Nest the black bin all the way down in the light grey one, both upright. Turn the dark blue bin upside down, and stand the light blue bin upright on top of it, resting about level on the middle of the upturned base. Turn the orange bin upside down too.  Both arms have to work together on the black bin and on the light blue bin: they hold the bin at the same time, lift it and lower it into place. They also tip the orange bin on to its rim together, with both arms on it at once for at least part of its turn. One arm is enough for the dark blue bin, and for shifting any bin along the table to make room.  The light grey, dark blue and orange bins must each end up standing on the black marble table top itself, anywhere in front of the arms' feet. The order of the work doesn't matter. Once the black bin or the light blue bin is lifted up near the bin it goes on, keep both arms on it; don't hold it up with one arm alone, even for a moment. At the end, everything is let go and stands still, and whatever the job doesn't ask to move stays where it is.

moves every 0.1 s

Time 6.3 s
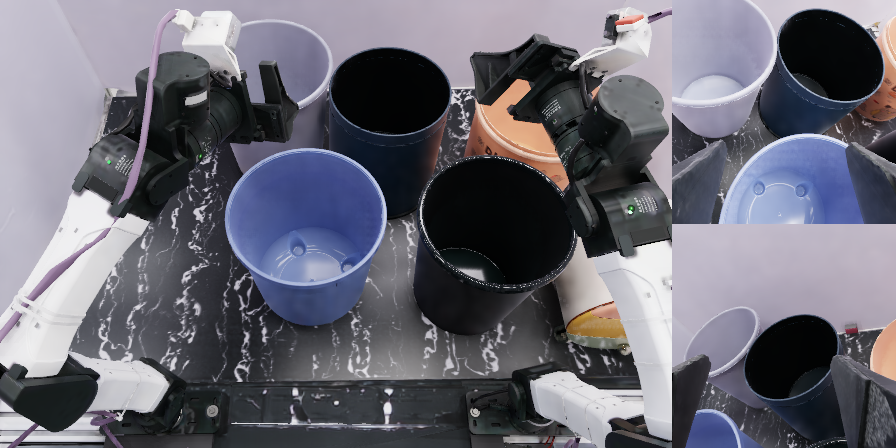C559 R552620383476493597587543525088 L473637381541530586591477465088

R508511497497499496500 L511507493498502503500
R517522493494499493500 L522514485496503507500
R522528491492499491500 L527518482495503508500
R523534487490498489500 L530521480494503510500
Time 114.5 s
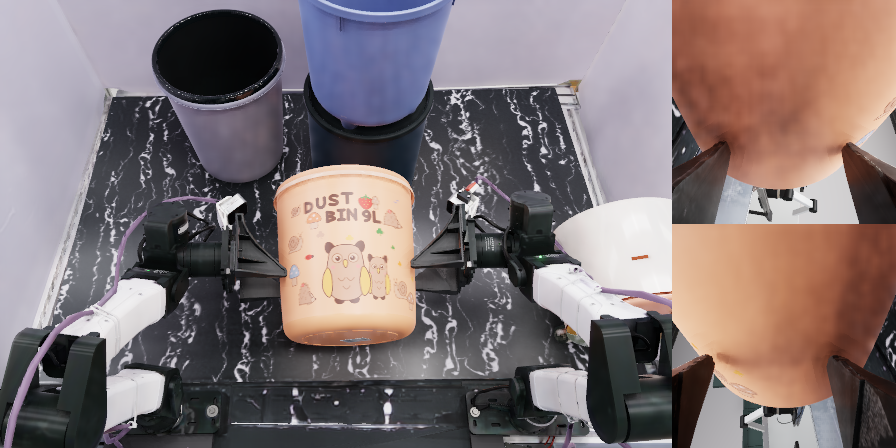C559 R528694344401508507509600501083 L476696340600508505508400499082

R499481497473497503500 L500474507477500497500
R499481497472498502500 L500474508476500497500
R499481497472498502495 L500476508476499498495
R499482497471499502495 L501478508476498498495
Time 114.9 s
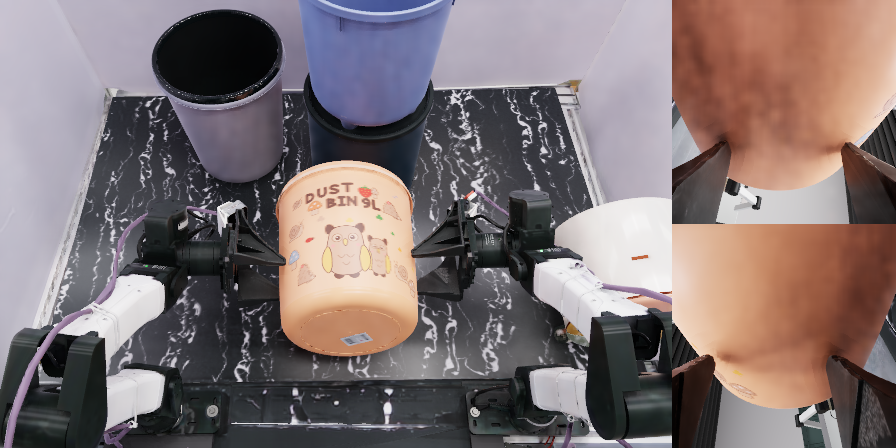C559 R528692344401510506508596473080 L476693340599509505507404527080

R499482498472500501500 L501479507475498499500
R499484497471500501500 L501479507476498500500
R499484497472500500500 L502479508476498500500
R499484498472501500500 L501480508476497501500
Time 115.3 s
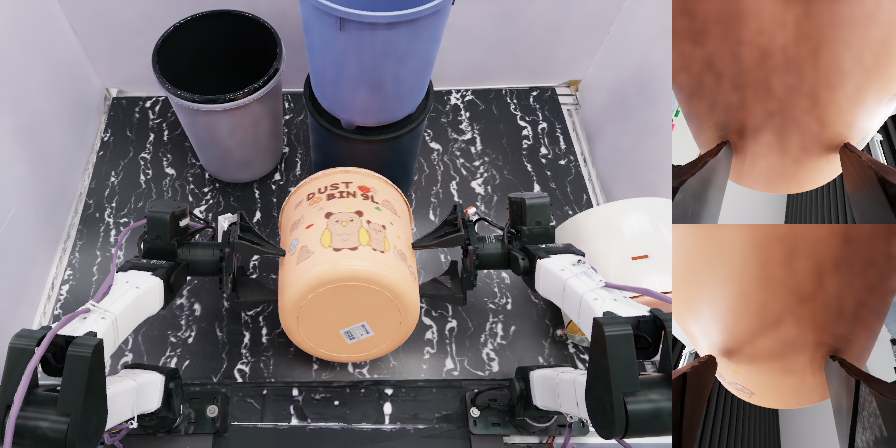C559 R528690344401512506507584447079 L476691340599511504507416554079

R499486499472501499500 L501482508476497502500
R499488500471502499500 L501483509476497503500
R498490503472502497500 L500485511476497504500
R498493505471503496500 L500488513475496504500
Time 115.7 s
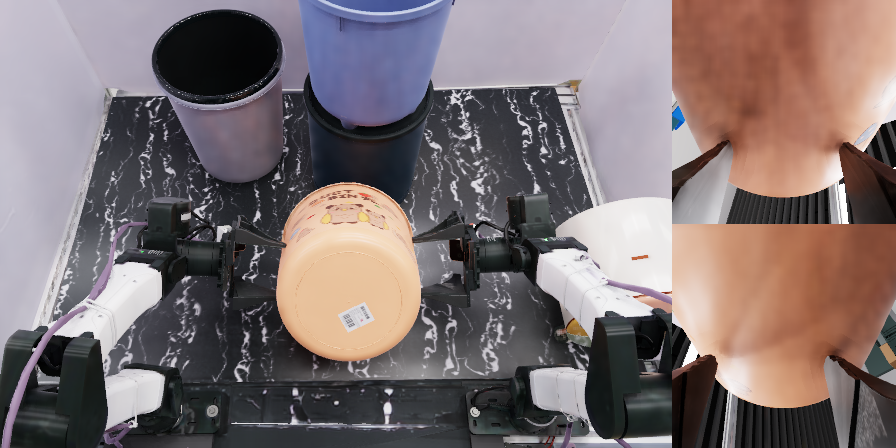C559 R529689344401515505506566425078 L476689341599515503508433574079

R497497508471503495500 L499493514473496505500
R497500509471503494500 L499497515472496505500
R495506511471502493500 L499501516472496505500
R494512512471502491500 L500508515472497506500
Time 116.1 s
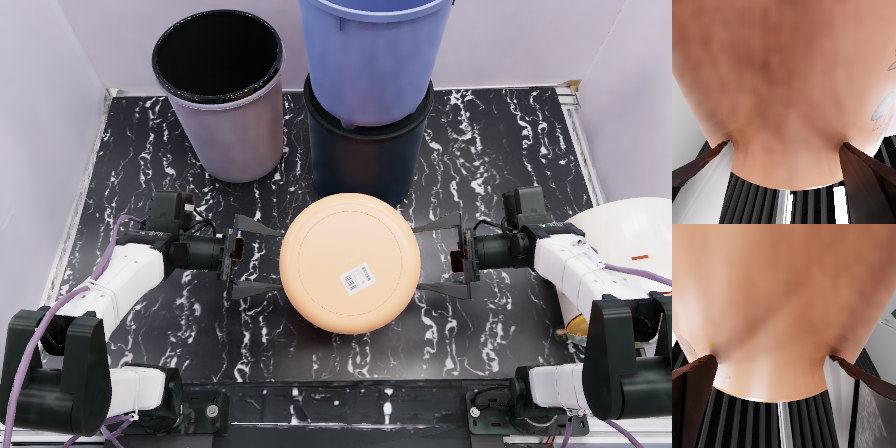C559 R528688347402518503505543410078 L476689345598520501508456589078

R493522512470502490500 L501516514471497507500
R492529510470501488500 L501523513471497508500
R491534509471500487500 L502527510471498508500
R492533509473499487500 L502525509473499508500
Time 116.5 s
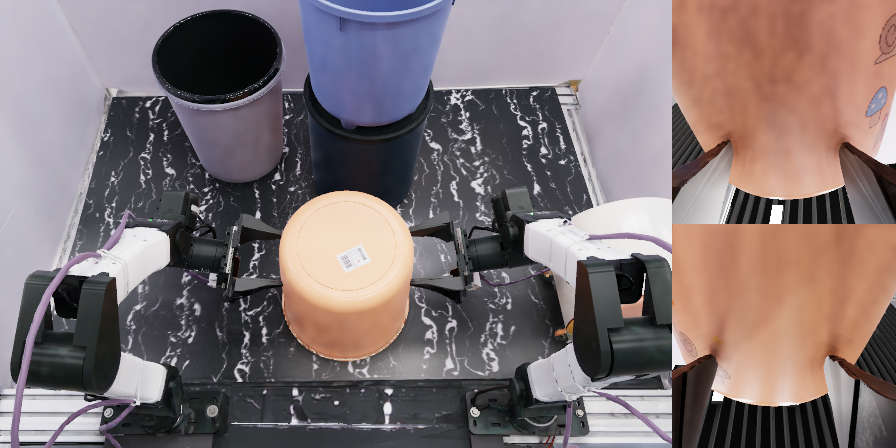C559 R527697350403525498505511401078 L475697349596528498506487599078

R492519507483499491500 L503512506483501504500
R494517504492498492495 L502510505491502504495
R495520500497498492495 L501513501496502504495
R496519500499498492500 L501512501499502504500
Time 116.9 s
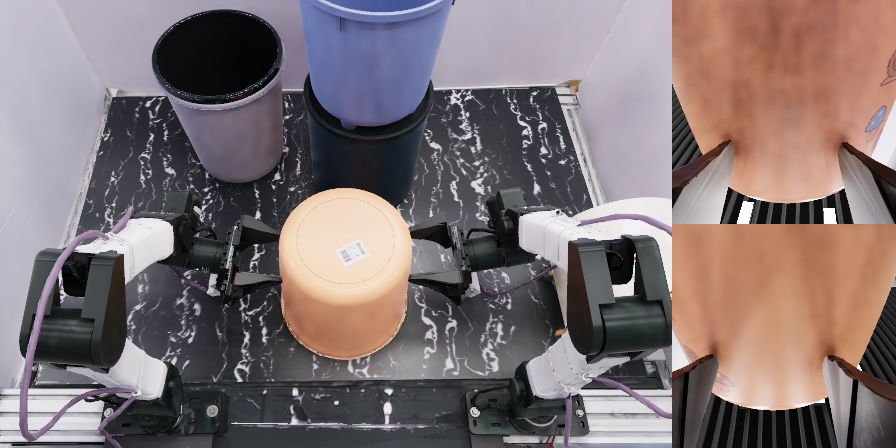C559 R527699352403525495505499400076 L475699351596527496505499600076

R497522500500498492500 L501515500500502505500
R497524499501497491500 L501516500501502505500
R498526499502497491500 L501519499501502506500
R498525499503497490500 L501518499501502506500
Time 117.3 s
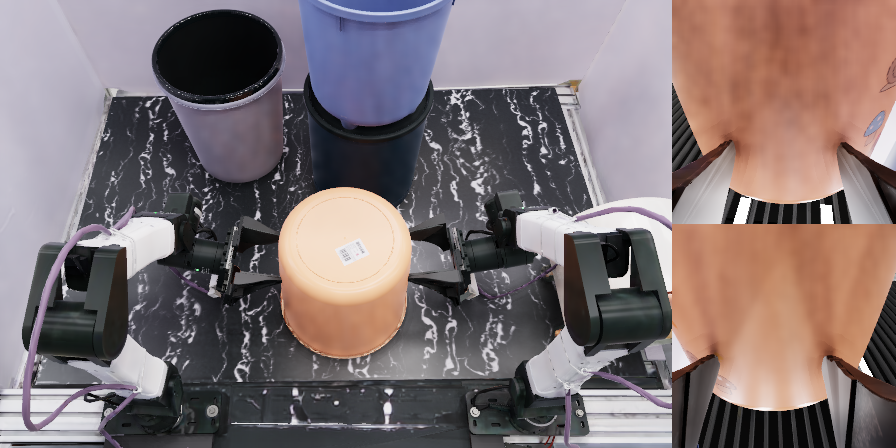C559 R527700352403523495505496400075 L475700351596526495505500600075

R498526498504498489500 L502520499502502507500
R499528498504498488500 L501521499502502507500
R499530498504498488500 L500524499502502507500
R500532498504498488500 L499526498501502508500
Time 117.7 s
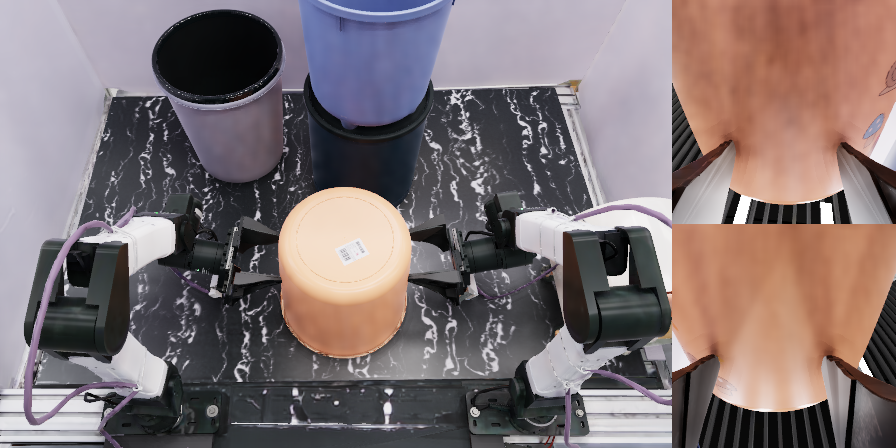C559 R527701352403523495505497400075 L474701351597525495505500600075

R500531498504498488500 L499524498502502508500
R500527497503497488500 L500521497502502508500
R500523497503497489500 L500517497502502507500
R499521496503497490500 L501515497501501506500
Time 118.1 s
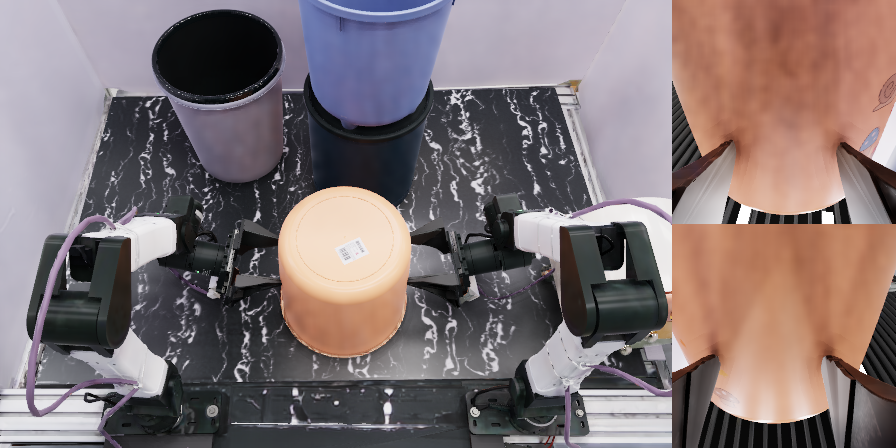C559 R527705353404527495505497400074 L474704352596529495505499600074

R500500500500500500500 L500500500500500500500
R500500500500500500500 L500500500
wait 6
R507500500500503500500 L492500500500496500500
R514500501500507500500 L483500500500492500500
